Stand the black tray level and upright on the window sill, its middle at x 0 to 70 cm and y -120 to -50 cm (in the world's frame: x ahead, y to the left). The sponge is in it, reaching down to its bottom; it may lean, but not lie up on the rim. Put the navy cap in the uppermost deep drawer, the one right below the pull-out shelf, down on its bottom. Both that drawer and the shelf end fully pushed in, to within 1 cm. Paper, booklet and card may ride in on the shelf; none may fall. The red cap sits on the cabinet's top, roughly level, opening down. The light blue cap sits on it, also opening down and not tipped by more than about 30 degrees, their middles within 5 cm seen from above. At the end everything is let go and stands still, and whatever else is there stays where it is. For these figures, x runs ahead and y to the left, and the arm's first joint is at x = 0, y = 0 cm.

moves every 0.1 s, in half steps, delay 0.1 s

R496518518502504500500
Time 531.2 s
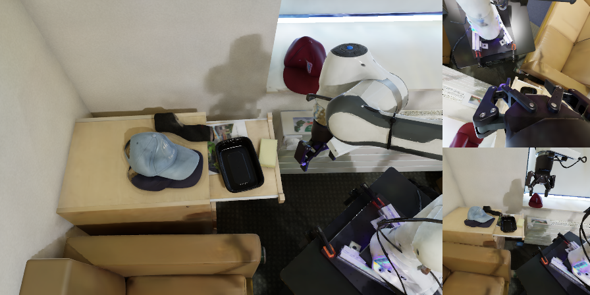C563 R566717342502596471409489459090e648617284

R489538537504508499500
R484558556508512499500
R485570569508516497500
R486574575509518495500
R486574577511520495500
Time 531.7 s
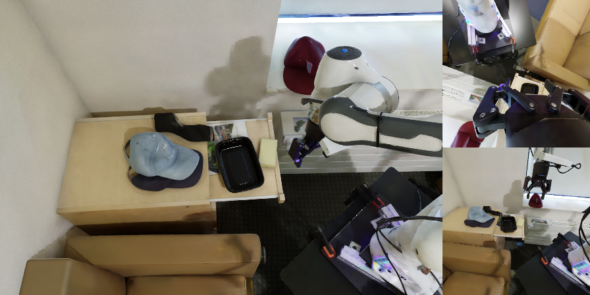C563 R563724348500597474408490463090e644616288

R485574579511520493500
R483570579511518493500
R483570579511518493500
R479568580511518495500
R479568582511518495500
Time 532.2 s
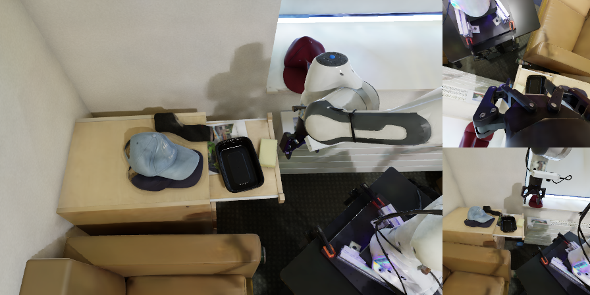C563 R560738361499598480404493472090e634615298

R479568582511518495500
R479568584511518493500
R477568582511518495500
R477570584511518495500
R477572584511518495500
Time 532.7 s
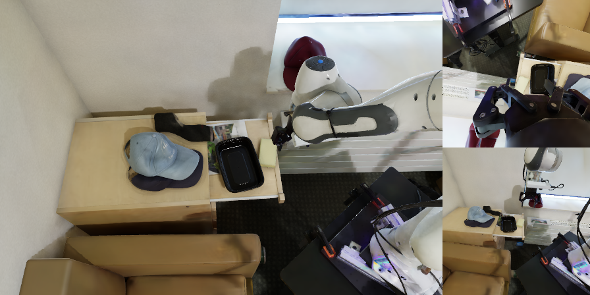C563 R557750373498599486402495482090e624617310

R479572584511518495500
R479572584511518495500
R478572586511518495500
R479572584511518495500
R479574584509518495500
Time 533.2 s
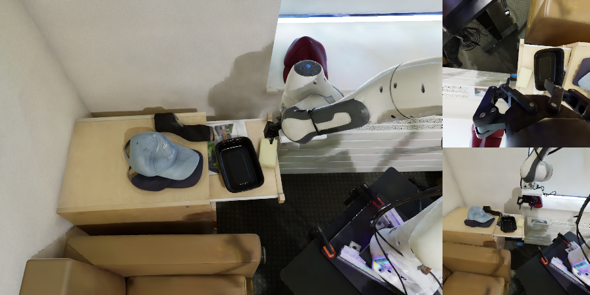C563 R553763386498600492400498491090e614622323

R479576584511518495500
R479576582510518497500
R481580570508516497500
R484578556506512497500
R486570545506510497500
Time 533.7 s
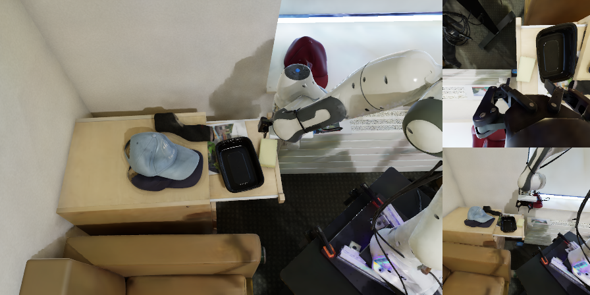C563 R550776397499600497400499501090e605630334

R489560537506508497500
R490546531506506497500
R493536525504504497500
R495528522
R496524518
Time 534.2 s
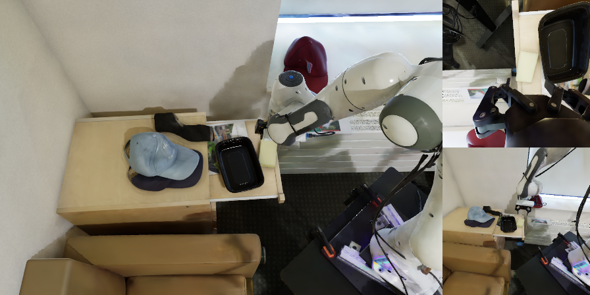C563 R549787401499600498400499504090e600636340

R498522516
R498520514
R500520514
R500520514
R500514514
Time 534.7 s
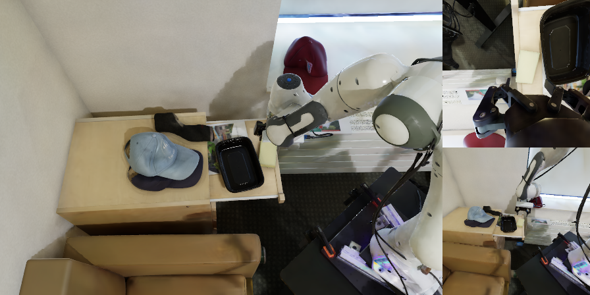C563 R548790402500600498400500505090e598639343

R500508512
R498504512
R498500512
R500500512
R501500510
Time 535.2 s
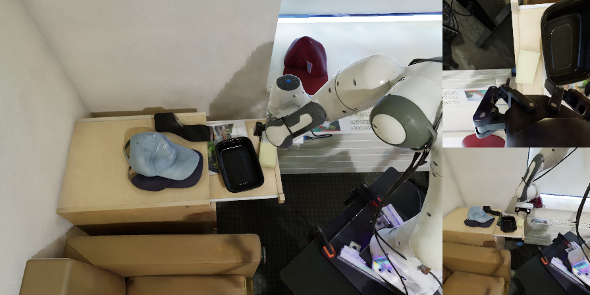C563 R548792402500600498400500505090e597640343

R501502508
R499502506
hold
hold
hold
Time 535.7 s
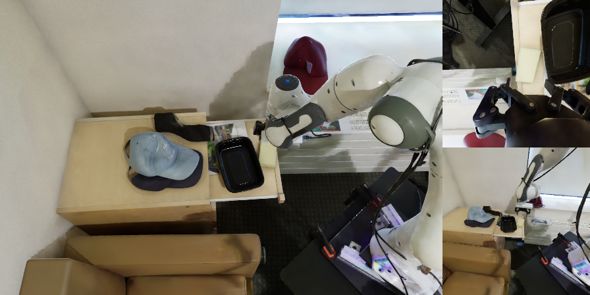C563 R548792403500600500400500505090e597641343

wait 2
R499520506500506500500
R498540514500514500500
R498556516500516500500
R496566516500514500500
R494566511500510502500
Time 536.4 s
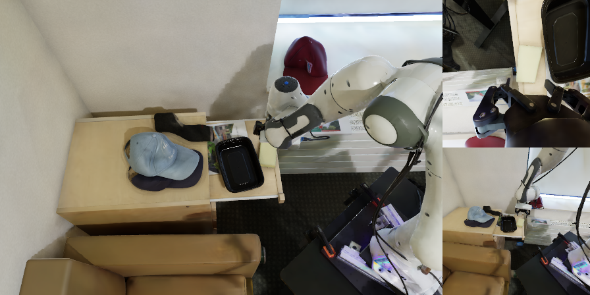C563 R549796405501600500401501511090e595643345

R493564507500508502500
R493558505500506502500
R494554503
R494536503
R494520501
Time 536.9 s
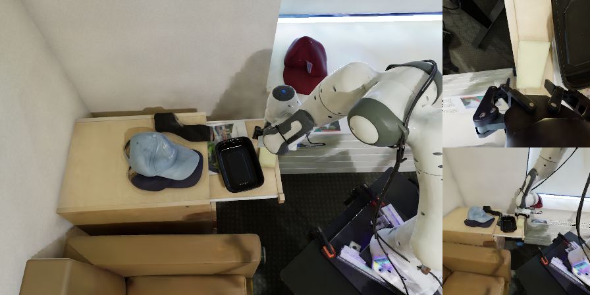C563 R549808406501600501401501513090e591651350

R494506501
R494498499
R494496499498502502460
R496498497498502502460
R499498496498502502460
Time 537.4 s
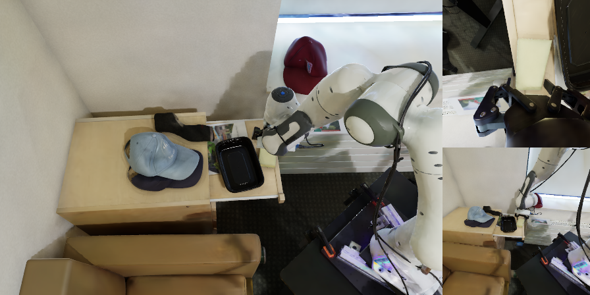C563 R548809407501600501401501514081e590653351

R501500496498500502460
R501500496498498500460
R501500496498498500460
R501500496498498500460
R503500496498498500460
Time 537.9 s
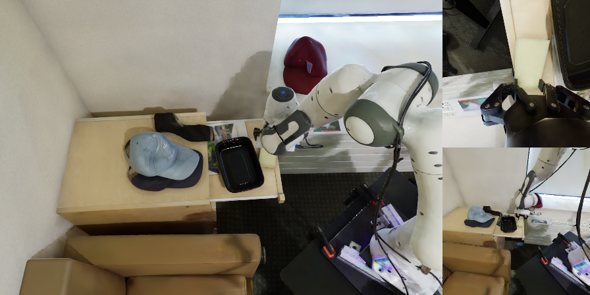C563 R548809407500600501401500516057e590653351

hold
hold
hold
hold
R512490500
R520480505
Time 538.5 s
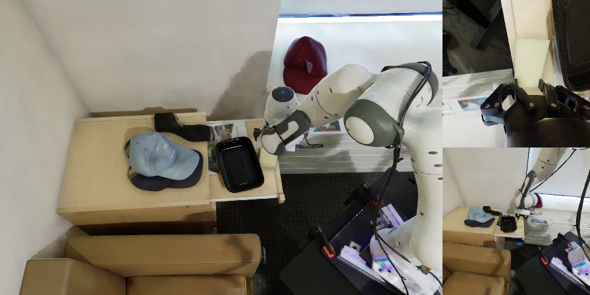C563 R548809407500600501401500515057e590653350

R520452505
R518422504
R510394497
R505376493500498500490
R479396477500488500490
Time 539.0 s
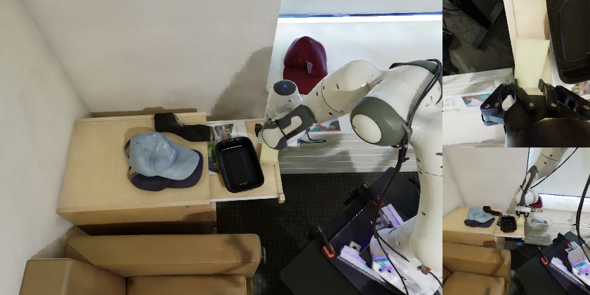C563 R548802408500600500401500515057e592649348

R456422464502480500490
R445450456502478500490
R432476451502474498490
R428490452502472498490
R423496459502470498490
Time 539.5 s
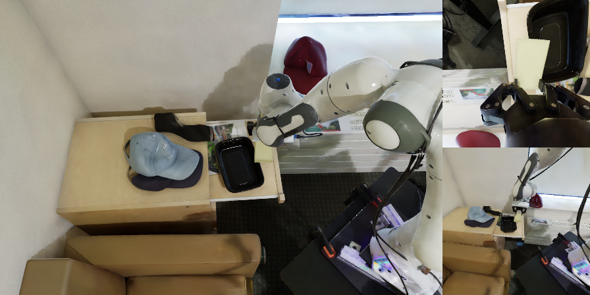C563 R539790402499600499400499503057e594641342

R441496476502478498490
R438500482502478498490
R439504486503478496490
R437508488502478498490
R439508488502480498490
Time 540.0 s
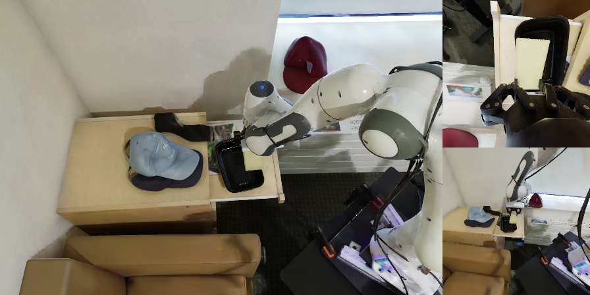C563 R527789394499600499401499489057e590642339

R450508493502484498490
R458508496504486499490
R466506499504488499490
R471506502504488499490
R473504503502490498490
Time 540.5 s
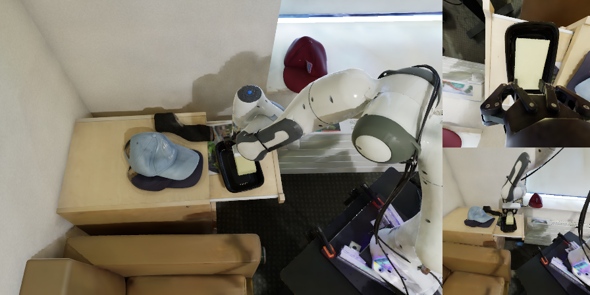C563 R518790391499600499402499480057e587645339

R475504503502492498490
R475502503502492498490
R476504501502492498490
R480504501504492499490
R485504504504494499490
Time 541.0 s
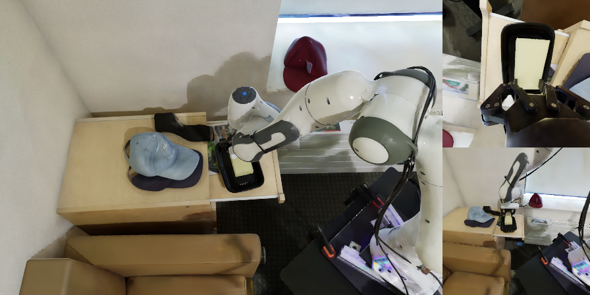C563 R515790390499600499403499476057e586646338

R491504507
R493502509
R494502511
R494502511
R495502509
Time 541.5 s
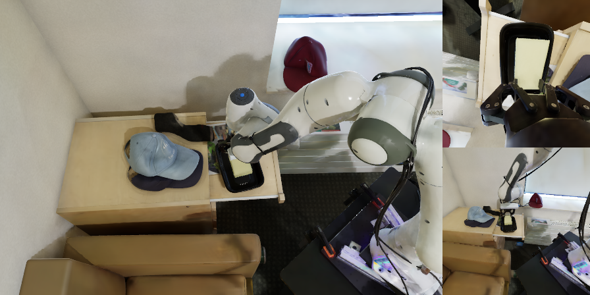C563 R514790389499600499404499474057e585646338

R497502506
hold
hold
hold
hold
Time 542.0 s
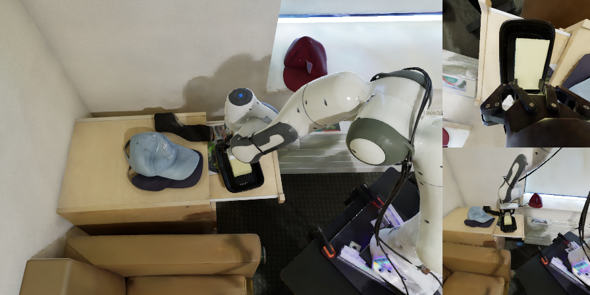C563 R513791390500600501404500473057e584647339

hold
hold
R498524502
R494550503502496500490
R492566503
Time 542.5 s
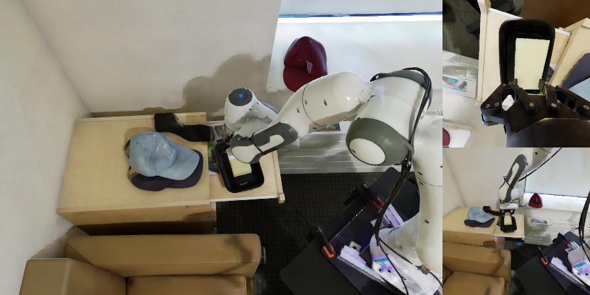C563 R513792390500600500404500474057e584648339

R487574506502494502490
R485568508503496504490
R483556508503496506490
R485546508503496506490
R485540508503496504490
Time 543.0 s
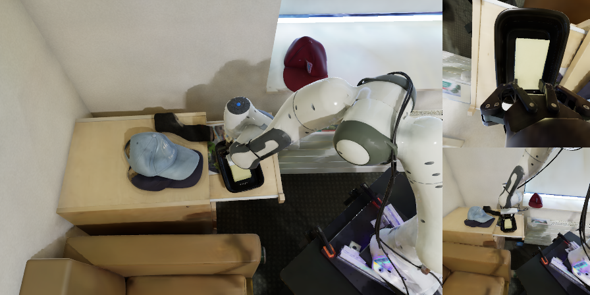C563 R514803390501600500404501472057e581655342

R487526506503496504490
R487516506503496504490
R489508507503496504490
R489504505503498504490
R491502505503498504521
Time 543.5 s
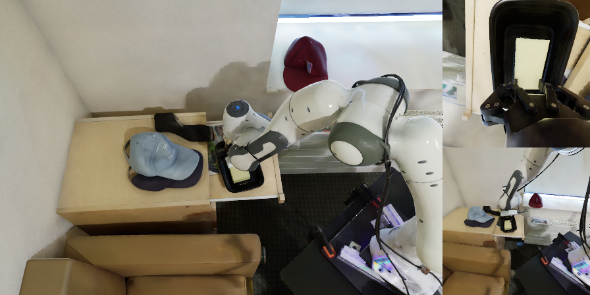C563 R513807390501600500404501472057e579658343

R492502503503498504521
R494502501503498504521
R498502500502498502514
R500502498502498500505
hold
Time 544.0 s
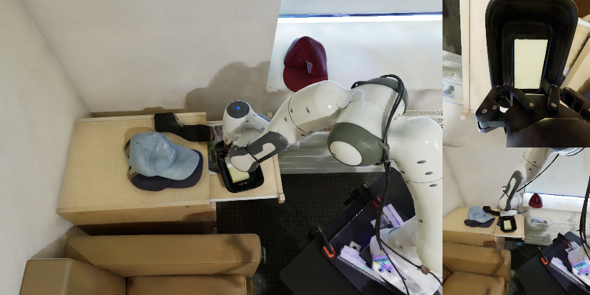C563 R511807391499600501404499472078e579659343

R504500501
R504498501
R506498501
R504498501
R504498499
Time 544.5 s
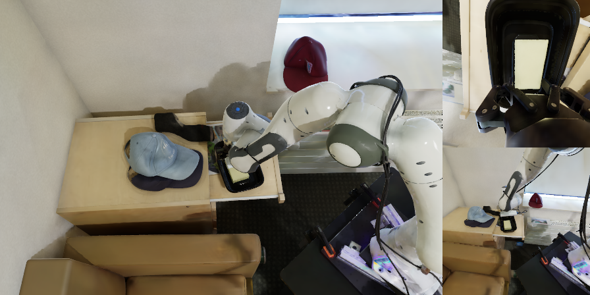C563 R512807391499600502404500471078e578658343

hold
R500468498
R500438498
R527412494497500508489
R556396487492500513489
R587414481489500519472
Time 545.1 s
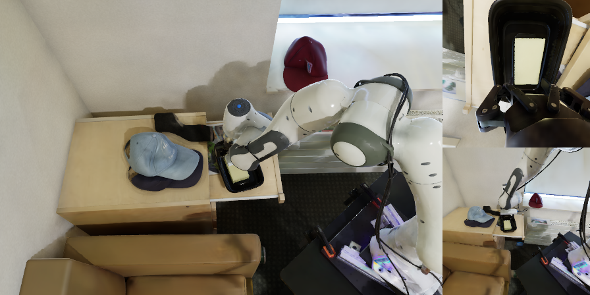C563 R512802392497600503404498471071e581655342

R598438479487500522482
R596462476489500521483
R580478476489500519494
R556482477492500515500
R537482479494500513489
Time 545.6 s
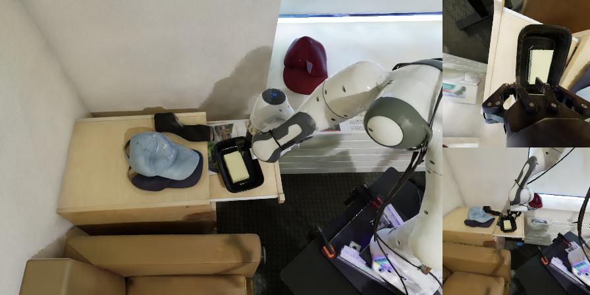C563 R527794391486599497405486472048e595643345

R525480481494500511489
R520480485497500510491
R518480488497502510500
R515482492497502510500
R515482494497500510500
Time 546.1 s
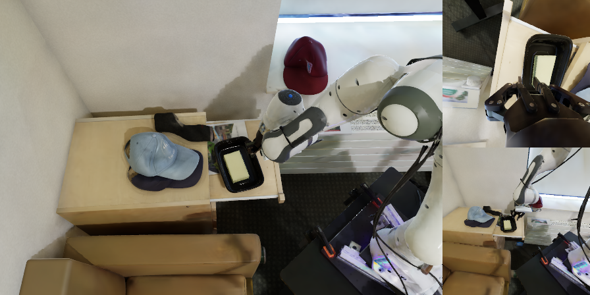C563 R533794389481598495406480472037e601641348

R515482494497500508500
R511482495497500508500
R504482497497502506500
R499482496
R494484497
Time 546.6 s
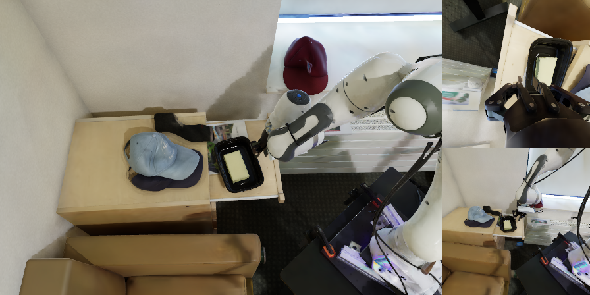C563 R537793388478597494407478472037e605640349

R492484497
R492484499
R494486499
R498490502
R502496500
